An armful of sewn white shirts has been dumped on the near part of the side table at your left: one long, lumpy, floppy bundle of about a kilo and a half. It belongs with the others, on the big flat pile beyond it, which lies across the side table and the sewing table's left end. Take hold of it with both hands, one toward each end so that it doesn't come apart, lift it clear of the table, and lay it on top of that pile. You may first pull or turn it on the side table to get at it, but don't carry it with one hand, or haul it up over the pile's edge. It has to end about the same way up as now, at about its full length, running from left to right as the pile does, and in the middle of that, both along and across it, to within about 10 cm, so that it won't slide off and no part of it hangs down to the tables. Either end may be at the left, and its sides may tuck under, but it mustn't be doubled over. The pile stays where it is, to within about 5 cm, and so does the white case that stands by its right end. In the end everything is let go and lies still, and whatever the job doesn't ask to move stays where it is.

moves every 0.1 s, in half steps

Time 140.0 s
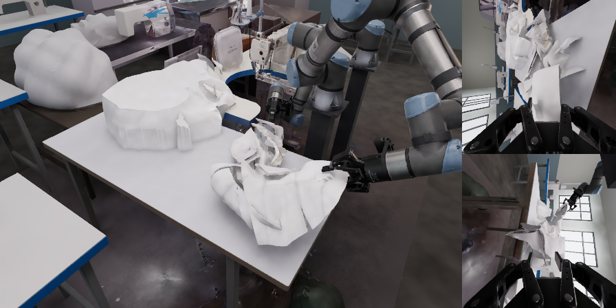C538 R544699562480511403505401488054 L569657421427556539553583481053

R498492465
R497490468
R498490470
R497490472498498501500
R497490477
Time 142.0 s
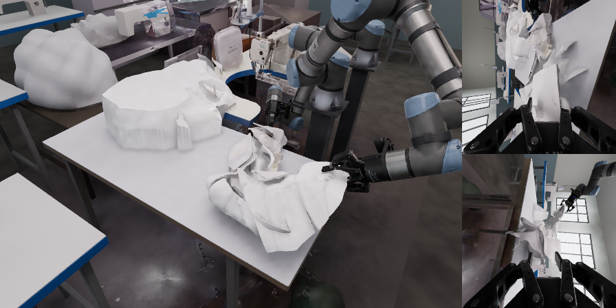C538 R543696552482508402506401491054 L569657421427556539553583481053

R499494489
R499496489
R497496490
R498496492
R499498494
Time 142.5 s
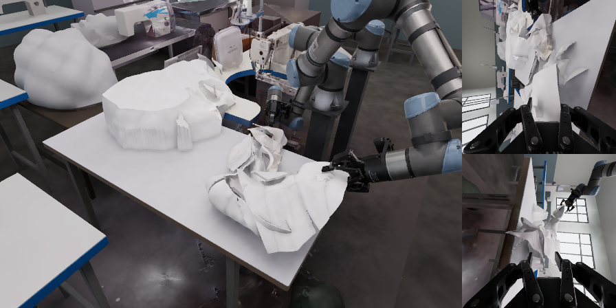C538 R543696551482508402506401491054 L569657421427556539553583481053

R500498496
R500498496
hold
hold
hold
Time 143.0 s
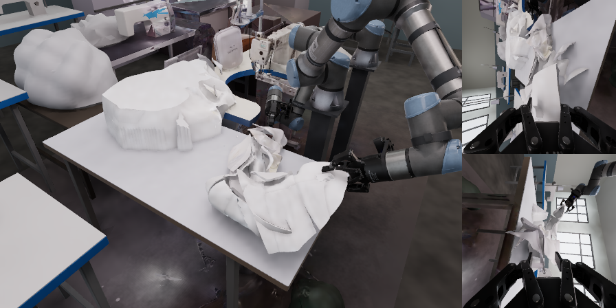C538 R543696551482508402506401491054 L569657421427556539553583481053

hold
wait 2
R504500512499502498507
R507502523498504496507
R511504535500506496507
R513506543499506494507
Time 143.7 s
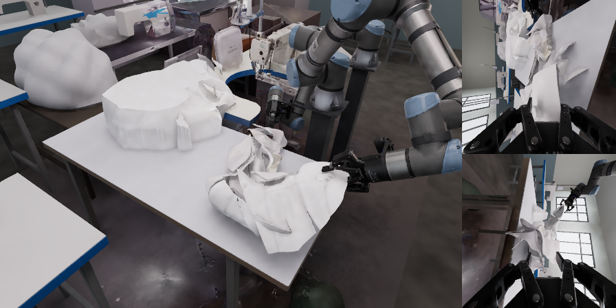C538 R544696552482507402505400492058 L569657421427556539553583481053

R511504539500506496500
R512504541499506494527
R512504541499506494527
R511506544500506491527
R512506546499506489527
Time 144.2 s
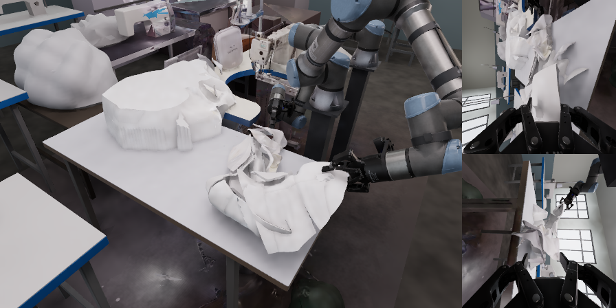C538 R546697558479508403501400492080 L569657421427556539553583481053

R511506544499506489514
R512504541499506489500
R510504538498506492500
R511504535498506492500
R506502526500504496500
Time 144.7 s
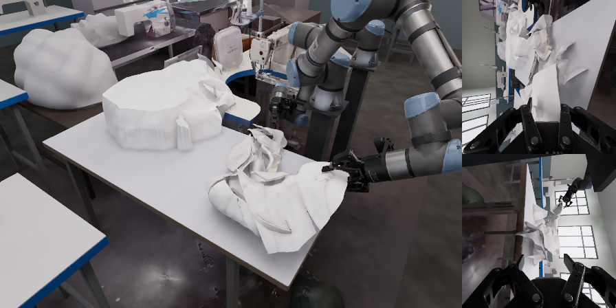C538 R548698564476509403496400492087 L569657421427556539553583481053

R505500518489506456500
R501500511480510416500
R501498506470512378500
R500500504465514354500
R499498503460514341500
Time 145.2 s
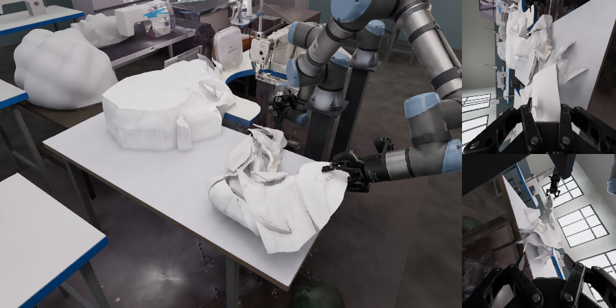C538 R548698565475509403453412504087 L569657421427556539553583481053

R499498503459514335500
R499498503458516333500
R501500502459516330500
R499500503459516330500
R499500503458516328500
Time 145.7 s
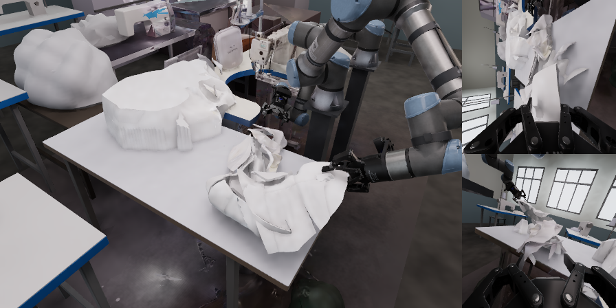C538 R548698566476509403404481522087 L569657421427556539553583481053

R501500502457516327500
R501500502457516327500
R501500502456516325500
R501500502456516323500
R503504501463510364500
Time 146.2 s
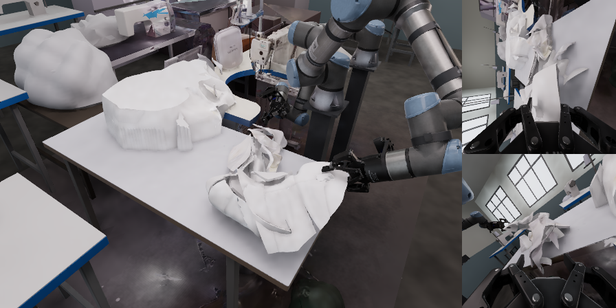C538 R548698566476510403427563524087 L569657421427556539553583481053

R504510500471504403500
R506514499477500442500
R507518501483496471500
R508518503487496487500
R508518503488496495500
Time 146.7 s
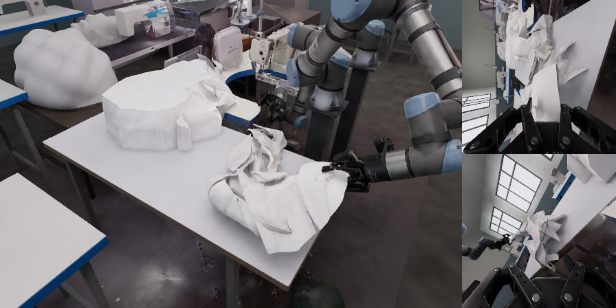C538 R549699565478505402451586515087 L569657421427556539553583481053

R506516504492496497500
R506516504493496499500
R505514502494496501500
R505514502494496501500
R504512503494498501500
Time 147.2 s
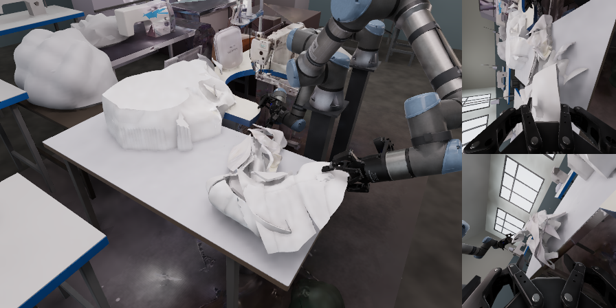C538 R550701565480502402451587511087 L569657421427556539553583481053

R504512503
R504512503496498502500
R504512503
R505516502497498499500
R506518504
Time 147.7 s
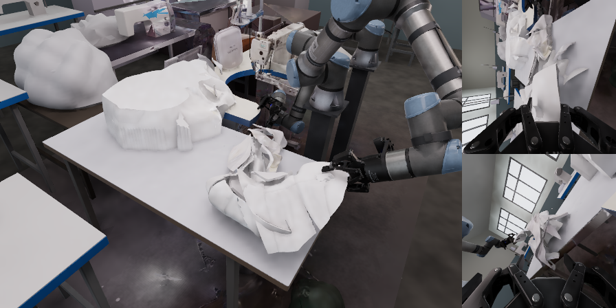C538 R550700565481498402449586508087 L569657421427556539553583481053

R506520504496498497500
R500500500500500500500
R500500500
R501492502
R501490502
